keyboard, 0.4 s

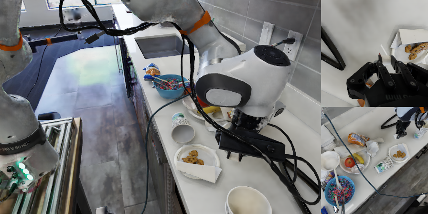R 207 485 440, 1 99 17, -95 -4 31, 31. Camera 564, -2 56 83, 100 3 0

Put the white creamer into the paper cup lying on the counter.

> a44 r7 w30 i14 q6 l2 x30
